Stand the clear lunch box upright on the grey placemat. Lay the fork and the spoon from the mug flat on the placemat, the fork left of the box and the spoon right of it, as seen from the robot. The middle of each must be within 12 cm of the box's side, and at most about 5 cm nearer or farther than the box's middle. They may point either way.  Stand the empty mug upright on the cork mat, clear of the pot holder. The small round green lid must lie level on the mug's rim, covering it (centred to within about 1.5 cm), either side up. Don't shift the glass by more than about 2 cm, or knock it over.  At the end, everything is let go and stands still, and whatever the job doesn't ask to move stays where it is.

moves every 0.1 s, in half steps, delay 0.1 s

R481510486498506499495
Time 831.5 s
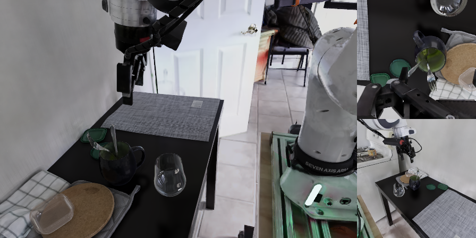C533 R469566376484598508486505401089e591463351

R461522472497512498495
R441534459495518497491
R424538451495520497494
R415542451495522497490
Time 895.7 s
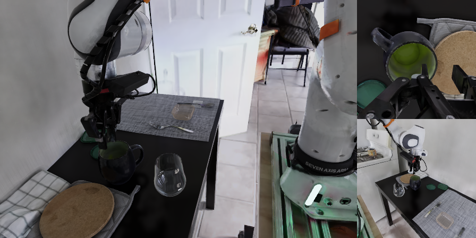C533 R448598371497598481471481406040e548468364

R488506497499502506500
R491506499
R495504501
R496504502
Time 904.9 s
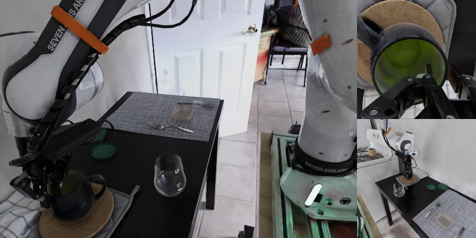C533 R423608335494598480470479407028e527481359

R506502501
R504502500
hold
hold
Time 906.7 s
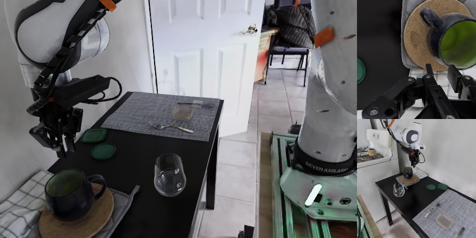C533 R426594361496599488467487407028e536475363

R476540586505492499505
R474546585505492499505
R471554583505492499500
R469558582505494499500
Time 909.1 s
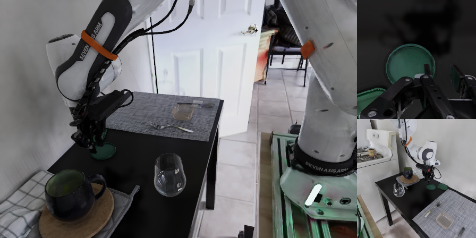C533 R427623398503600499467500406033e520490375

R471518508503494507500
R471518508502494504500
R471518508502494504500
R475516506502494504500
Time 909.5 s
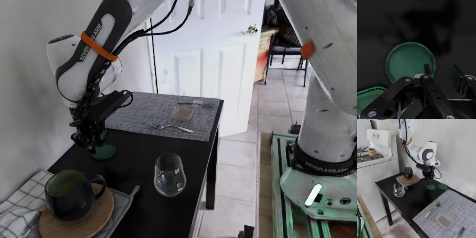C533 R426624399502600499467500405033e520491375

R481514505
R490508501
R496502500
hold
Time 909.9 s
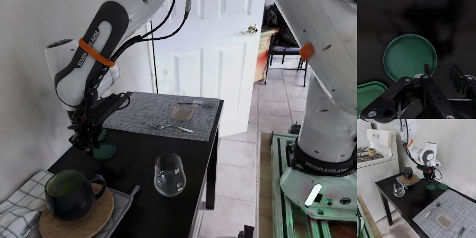C533 R423626399501600500470500405033e518493375

R503494499
R504494500
R505496499
R505496499
R505496499
R505496499
R505496499
R505496499
R505496499
R505496499
R507498497
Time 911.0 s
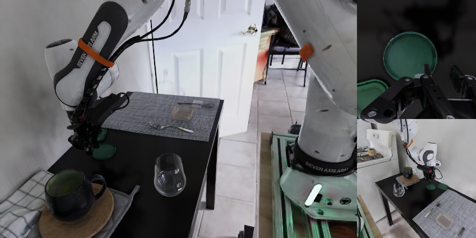C533 R422626400500600500470500405033e518493375

R507498497
R507500497
R507500497
R504500498
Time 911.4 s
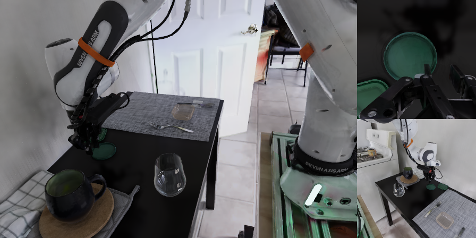C533 R422626400500600500470500405033e518493375

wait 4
R500506500
R500512500
R500514500
R498518499
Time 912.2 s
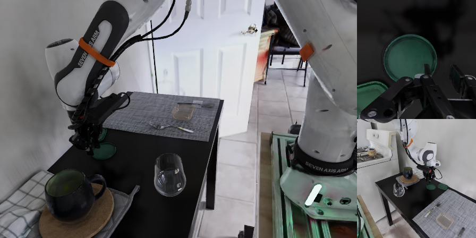C533 R423626399501600500470501405033e518493375

R496522500
R493522500
R490526501
R489530503
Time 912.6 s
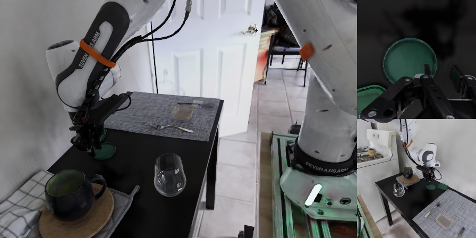C533 R424627399502600500470501405033e518493375

R487530502
R486532503
R484534504
R481530505
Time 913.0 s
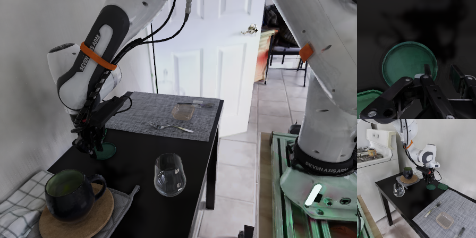C533 R425629399503600500470501405033e517494375

R481532505
R481532505
R480530506
R480532506
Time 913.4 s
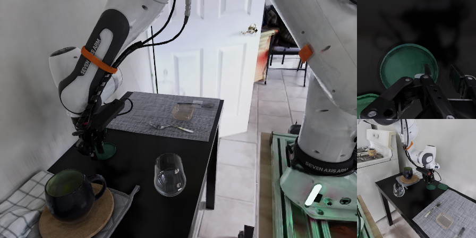C533 R426631398503600500470500405033e516495375

R478534505
R478530505
R478532505
R477534507
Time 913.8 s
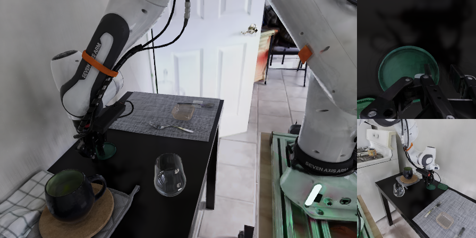C533 R426634398503600499470500405033e516496376

R477530507
R475526506
R475524506
R475524506
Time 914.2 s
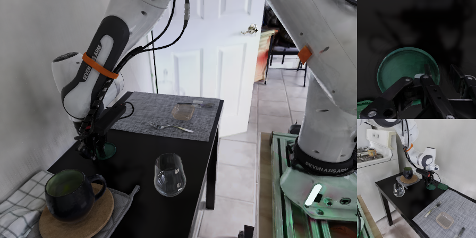C533 R426635398503600499470500405033e515496376

R475524506
R475524506501502505467
R500500500500500500467
R500500500500500500471
R500500496500500500480
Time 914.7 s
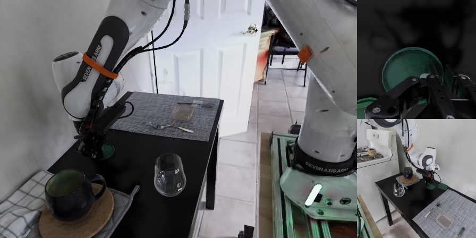C533 R425634399502600500470500405015e515497376

R503502495498500499489
R503502495
R503502495
R503484495
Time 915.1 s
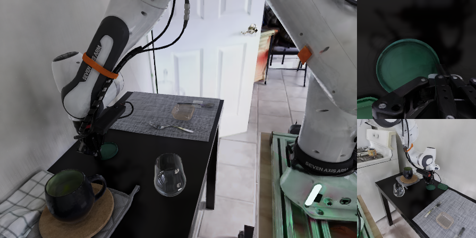C533 R425634399502600500470500405003e515496375

R503466495
R503438480
R502412466
R505388442
R507376423
R515374411
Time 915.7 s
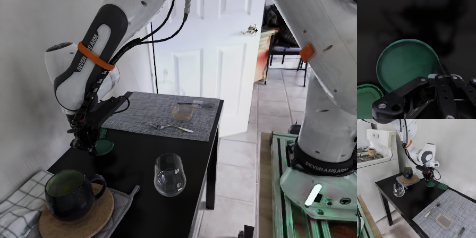C533 R422626396500600500471500404003e518492373

R519378406
R524386407
R525394410
R524406414499506497498
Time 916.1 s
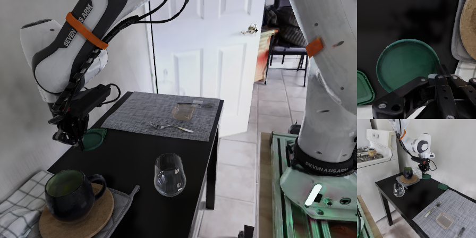C533 R421610383500600499472500404003e524485367

R525418417501506498498
R527432418501506498498
R528442416500506496498
R527452413500506496498
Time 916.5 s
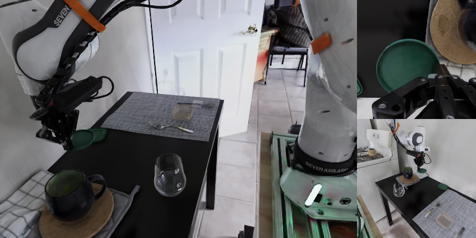C533 R421599370500600499472499404003e528480363

R525460412502506497498
R525470412
R525476412
R524484414
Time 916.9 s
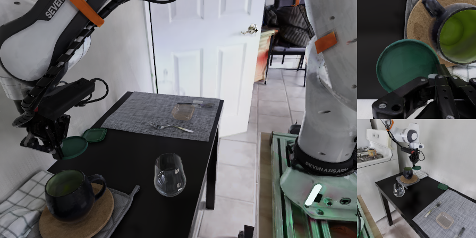C533 R421596356500600498471498404003e530478359

R524488419504504498498
R523490446504504498498
R522494457504504498498
R518498467505504499498
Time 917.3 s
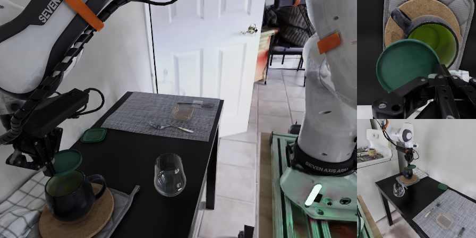C533 R423596343500600497471498404003e531478356

R515500467505504499498
R513502468505504499498
R509508477505504499498
R506512487505504499498
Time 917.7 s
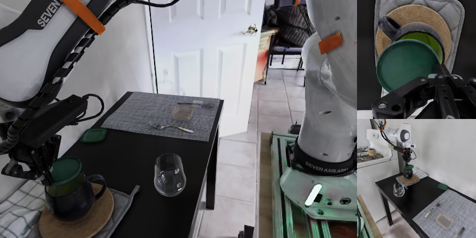C533 R424597337501600497471498404003e530478354

R506514494506502501498
R502516497506502501498
R500514496506502501498
R500514493505504503498
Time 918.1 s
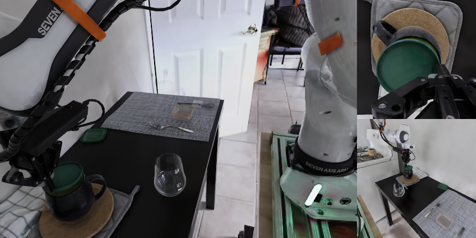C533 R425599335502600497471498404003e530479354

R499510495505504503498
R497506498505504503498
R497500501505502503498
R498498503505502503498
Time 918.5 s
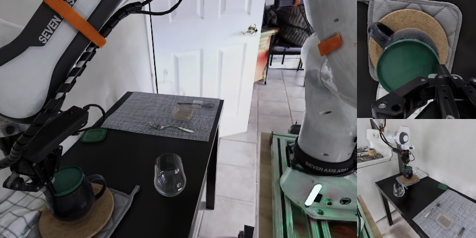C533 R425601334502600497470498405003e529479353

R498496503505502503498
R498496503505502503498
R499496502
hold
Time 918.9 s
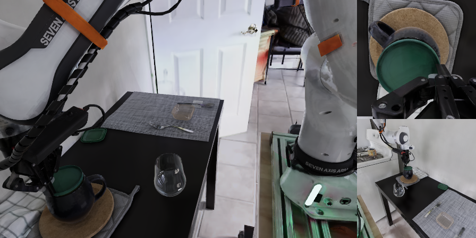C533 R425601335502600499470499405002e529479353

hold
R502498504
R502498504
R502498504
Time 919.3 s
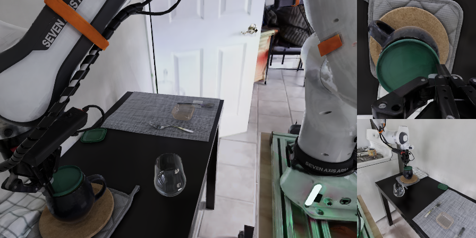C533 R424601334501600500469500405002e529479353

R503498502
R503496502
R503496499
R503496499
hold
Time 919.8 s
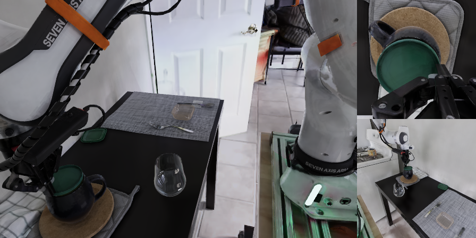C533 R425601335501600500469500405002e529479353

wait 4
R499504502
R499506502
R499508502
R498508499
R497506498500500500516
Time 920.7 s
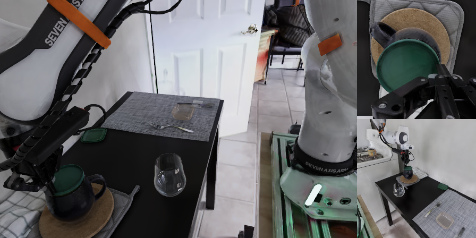C533 R425601335501600500469500405002e529479353

R497506498500500500516
R496504500500500500513
R496504500
R496504500
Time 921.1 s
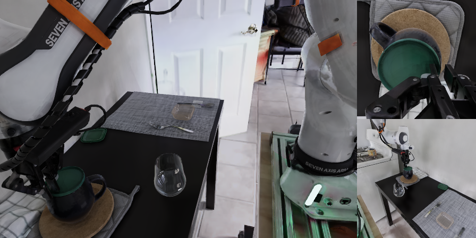C533 R425601335501600500469500405018e529479353

R496504500
R496504500
R496504500
R496504500
R496504500
R496502500
R498472499
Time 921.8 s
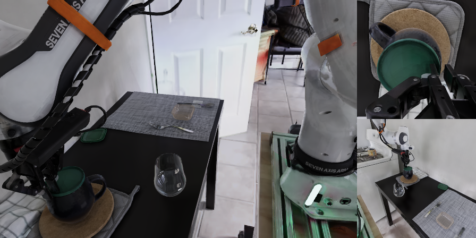C533 R425602335501600500469500405018e529479353

R498440499
R509400496500500500540
R525366494501500498540
R549348488500500496540
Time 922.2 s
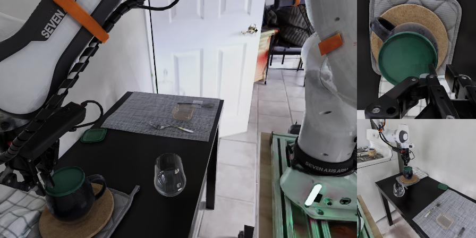C533 R423596335499600500469500405026e531478353

R567344482499500495540
R562388484499502495540
R552432487496502495540
R542474493496502495532
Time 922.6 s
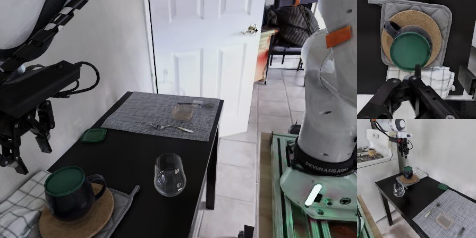C533 R427576333498600502470501405061e540472353

R536498494495502492523
R532502494495502492514
R527498493494502494505
R522494495496502495500
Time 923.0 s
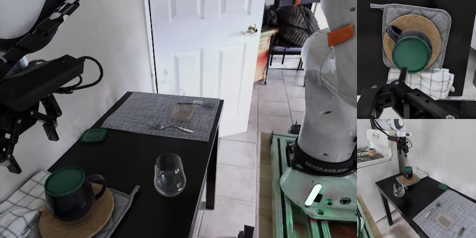C533 R429575333499600501470501405089e543470353

R515490498
R510490499
R505494499
hold
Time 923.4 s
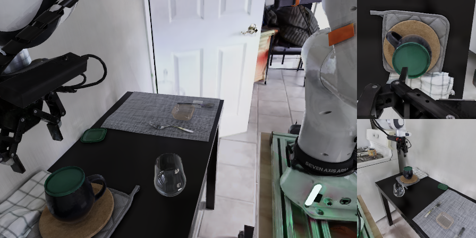C533 R432574332501600500469500405088e544470353

hold
R497504501
R496502502
R495502501
R496502500
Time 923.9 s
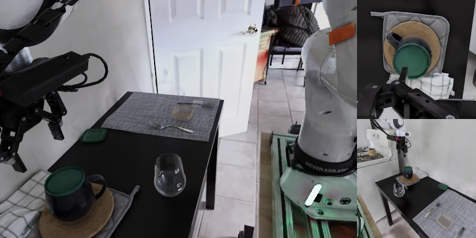C533 R432574332501600500469500405088e545470353

R496502500
R496502500
R496502500
R496502500
